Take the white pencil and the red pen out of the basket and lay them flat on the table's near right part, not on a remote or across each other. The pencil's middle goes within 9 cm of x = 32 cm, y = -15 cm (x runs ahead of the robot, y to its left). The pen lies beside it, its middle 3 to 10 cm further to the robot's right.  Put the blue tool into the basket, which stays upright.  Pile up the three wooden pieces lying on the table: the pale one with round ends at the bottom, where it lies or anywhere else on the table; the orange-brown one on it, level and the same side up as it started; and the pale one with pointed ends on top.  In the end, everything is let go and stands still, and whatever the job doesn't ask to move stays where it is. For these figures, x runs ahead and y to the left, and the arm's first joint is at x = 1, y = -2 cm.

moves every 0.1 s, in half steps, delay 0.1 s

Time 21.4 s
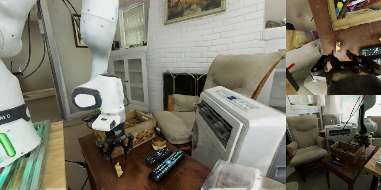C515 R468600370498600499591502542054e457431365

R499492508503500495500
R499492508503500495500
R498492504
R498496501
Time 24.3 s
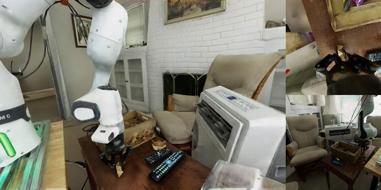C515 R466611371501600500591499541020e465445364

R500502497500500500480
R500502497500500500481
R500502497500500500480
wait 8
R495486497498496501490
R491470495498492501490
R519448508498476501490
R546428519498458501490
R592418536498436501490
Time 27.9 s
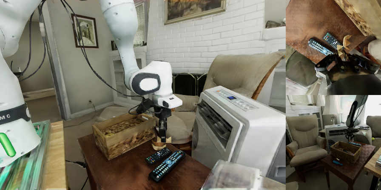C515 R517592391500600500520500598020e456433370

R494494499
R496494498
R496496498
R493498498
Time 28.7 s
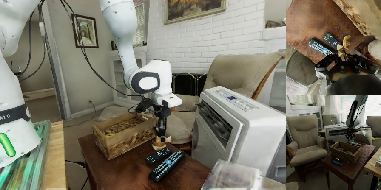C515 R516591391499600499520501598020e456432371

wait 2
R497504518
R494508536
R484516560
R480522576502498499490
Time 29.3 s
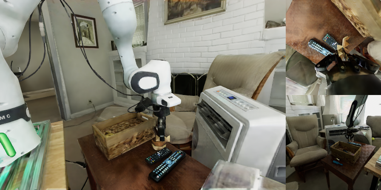C515 R515591394499600500519500598020e455432372

R482534569
R490546554
R500552531
R511556517500506497490
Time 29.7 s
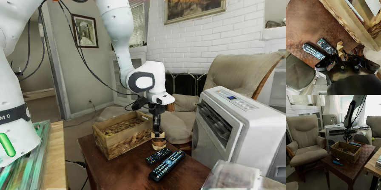C515 R510593403498600500516501599020e454433377

R516552507502506496490
R516546507502506496490
R516538507502506496490
R518530509502506496490
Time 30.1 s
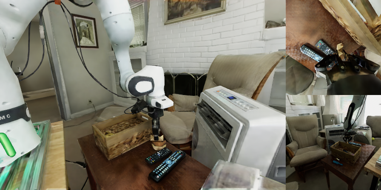C515 R509597403498600499516501599020e455436378

R519524508502506496490
R520520509502506496490
R518520509502506496490
R518520509502506496490
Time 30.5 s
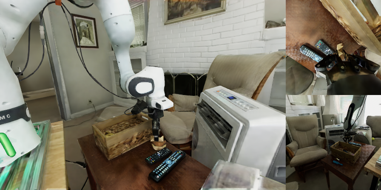C515 R510597403498600499516501599020e456437378

R514520507502506496490
R509518505
R505510503
R504504502
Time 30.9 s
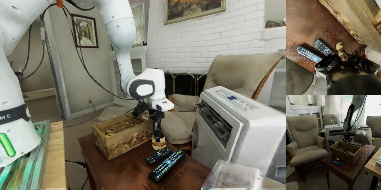C515 R512599404500600500519500598020e456438379

R501504502
R500504500
R500504500
R500504500
R497502500500498500534
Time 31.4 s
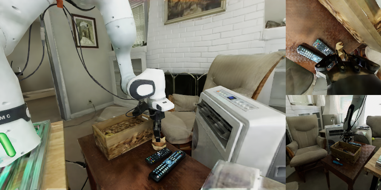C515 R512599404500600500519500598020e456439379

R495498497500498500534
R489480496500496500533
R485462494498492501524
R479418494496480501515
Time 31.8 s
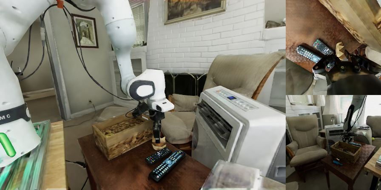C515 R512600404500600500519500598048e456438379

R472376494494468502505
R446342503487444503468
R422324509481426505468
R385350527478412505471
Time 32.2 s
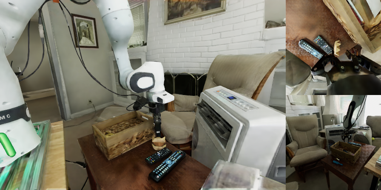C515 R512589406502600499504501600046e452432378

R354384539477408506481
R335432548477412506490
R328470548477418506500
R339504544478426505500
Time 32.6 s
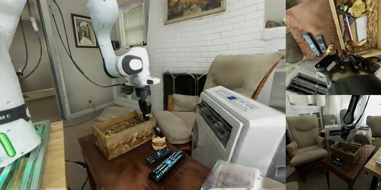C515 R492576419504599491458510590022e437420381

R354526539478432502500
R388552522484452500500
R420576509489470499500
R451592488494484499500
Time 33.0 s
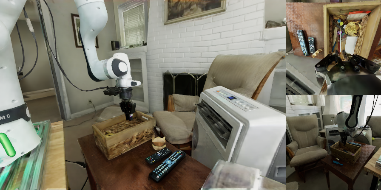C515 R471582427506599484435516574022e432421390

R474600472496492498500
R488584463
R491564464
R495534475
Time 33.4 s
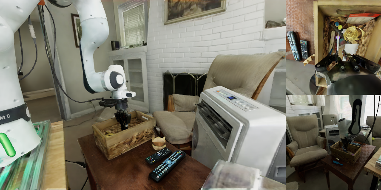C515 R467597423506599484433516573022e433429398

R499510486
R503494495
R506486498
R505484496
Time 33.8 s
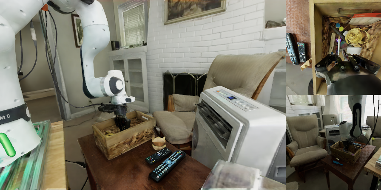C515 R466600422506598484433516573022e434433400

R503484495
R501486494
R499486496
R497488497
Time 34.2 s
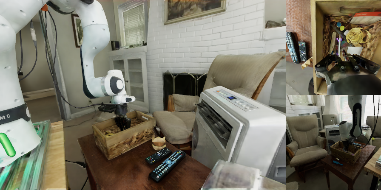C515 R467600422507598483433517572022e433433401

R496488495
R495490494
R495494494
R495496494
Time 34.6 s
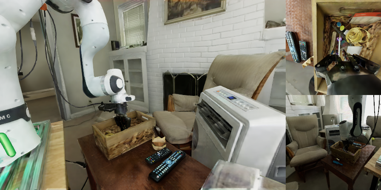C515 R467598422508598484433517572022e432432400

R497500497
hold
hold
hold
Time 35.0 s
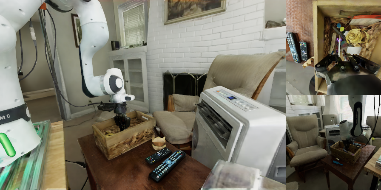C515 R466598421507598483433517572022e432432400

R506512501
R507522502
R508532501
R507540499
R508544501
R508546504
R508542506
R508540509
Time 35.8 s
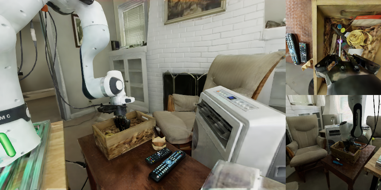C515 R466601420507598481432518571022e433434401

R509536511
R509532514
R509530514
R509530514
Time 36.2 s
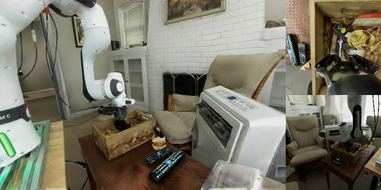C515 R466603419507598481433518571022e434436402

R509530514
R507530512
R507530512
R507530512
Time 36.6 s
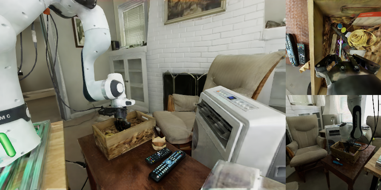C515 R466604419507598481432518571022e434436403

R507528512
R507526512
R507524512
R506524513
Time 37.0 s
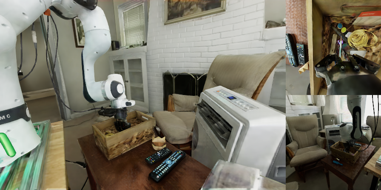C515 R466605420507598481432518571022e434438404

R506520511
R504516507
R503510503
R501506504
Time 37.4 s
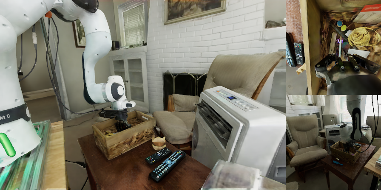C515 R467607420507598482433518572022e434439405

R501506504
R501506504
R499506506
R498506504
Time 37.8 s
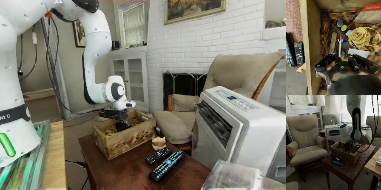C515 R467607420508598482433518572022e434439405

R498506504
R498504504
R498504504501498502479
R498504504501498502479
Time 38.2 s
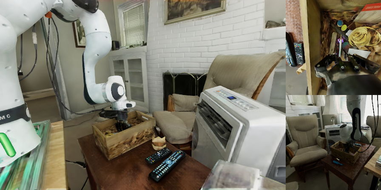C515 R467607420508598482433518572019e434440405

R497506505501498502482
R491508508500498503491
R488508507500498503495
R488506507500498503495
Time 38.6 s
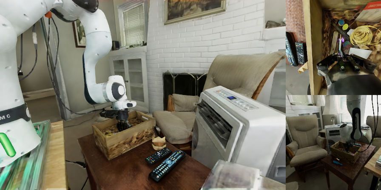C515 R468607420508598482433519572006e434439405

R488506507500498503495
R488506507
R488506507
R487506506
R487506506
R485506504
R484506503
R482490500
R480474498
R478450495
R476426493
R473394496
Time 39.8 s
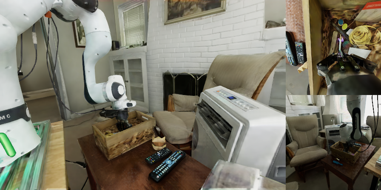C515 R468606421509598483433518572006e434438404

R473368496
R474350487
R475340479497496505495
R480358475497496505495
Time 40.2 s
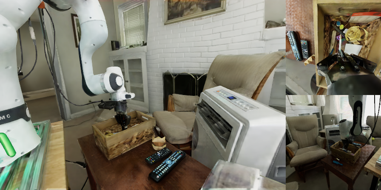C515 R468591424510598484433518572006e430427397

R484380474498496507495
R484418471496496508495
R483448473496496508495
R480468472495496507495
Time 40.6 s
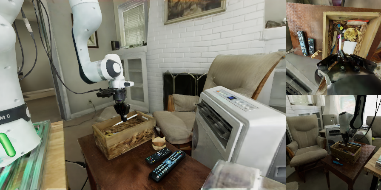C515 R468579424510598485433518572006e426417389

R480478475495496507495
R481478477495498507495
R484478480495496507495
R486478483497498505495
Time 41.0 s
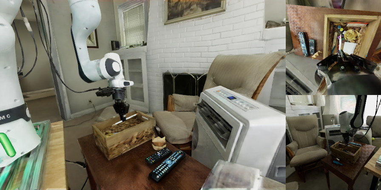C515 R467579422508598484432518572006e426416387

R491480489
R495486494
R497494497
hold
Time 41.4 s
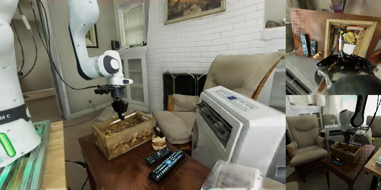C515 R466575420507598483432517571006e425414385

R501506502
R501506502
R503506503
R503506503
R503506503
R503506503
R503506503
R503506503
R503506503
R504504505
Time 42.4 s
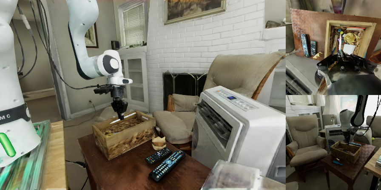C515 R465576420507598483432517571006e425413385

R504504505
R504502505
hold
hold
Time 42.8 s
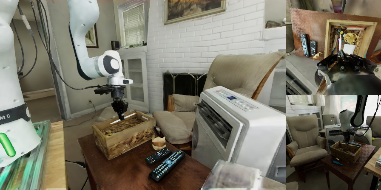C515 R466576420507598483432517571006e425414385

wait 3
R499496480503496500495
R500492462504494502495
R503486428505488503495
R507478398508484504495
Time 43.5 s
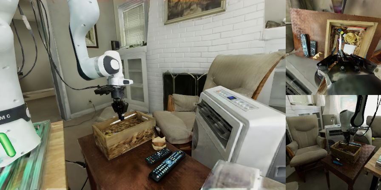C515 R466577418506598483431516570006e426413383

R511472359512476505495
R511468331516468507495
R510468313519464508495
R509468309520462509495
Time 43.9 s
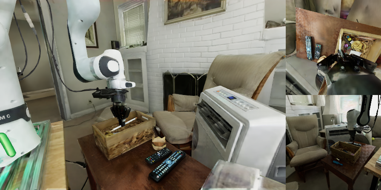C515 R469577400504599488424511564006e430412375

R513484316520464509495
R519500327521464506495
R517552372515474503495
R513602415510482500495
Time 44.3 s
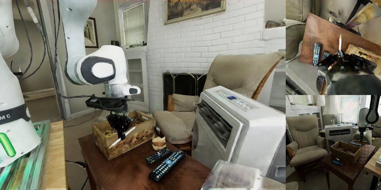C515 R474577368500600497414501552006e439412359

R496636467506488501495
R487656497504488502495
R489644506501490502495
R491624502500492500495
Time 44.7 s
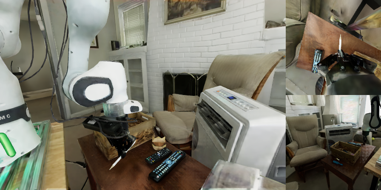C515 R472594364499600500413499549006e453425360

R497596497
R502572496
R505550496
R505536496
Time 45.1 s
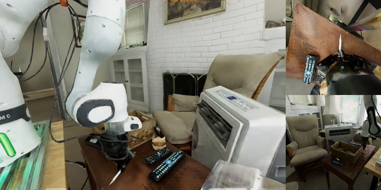C515 R471606364498600500412498547006e461439367

R503526497
R502520496
R502512496
R502504496
